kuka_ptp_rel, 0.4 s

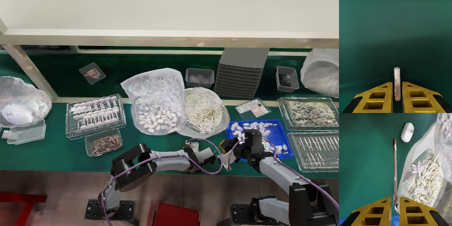R joints 9 73 27 -4 -29 -116, 280 -187 76, 48 56 -68, 49 47 74, 4. L joints -65 117 74 -36 -18 -58, 214 -36 13, 35 -4 -94, -10 -99 0, 5. Camera -115 44 965, 54 2 -84, 3 -100 -1

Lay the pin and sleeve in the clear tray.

R: GRIP(0.0)
L: PTP_REL {A1 2.15, A2 -8.68, A3 -4.06, A4 0.72, A5 5.86, A6 6.28}
L: GRIP(3.5)
